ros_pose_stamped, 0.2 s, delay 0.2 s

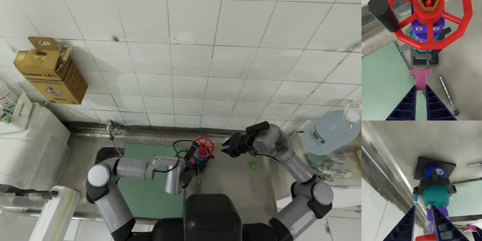R 421 -167 200, 18 39 -90, -94 34 -4, 28. L 340 9 198, 41 -27 -87, -55 -83 0, 16. Camera 58 50 1170, 48 0 -88, -2 -100 -1
right_pose: {position: {x: 0.4215, y: -0.1673, z: 0.2001}, orientation: {x: -0.565, y: 0.795, z: 0.110, w: 0.191}}
right_gripper: {position: 0.0283}
left_pose: {position: {x: 0.3396, y: 0.0095, z: 0.1976}, orientation: {x: 0.925, y: -0.280, z: 0.245, w: 0.073}}
left_gripper: {position: 0.0155}

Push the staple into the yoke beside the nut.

right_pose: {position: {x: 0.4214, y: -0.1680, z: 0.1998}, orientation: {x: -0.565, y: 0.795, z: 0.110, w: 0.191}}
right_gripper: {position: 0.0285}
left_pose: {position: {x: 0.3403, y: 0.0012, z: 0.2050}, orientation: {x: 0.924, y: -0.280, z: 0.250, w: 0.073}}
left_gripper: {position: 0.0000}
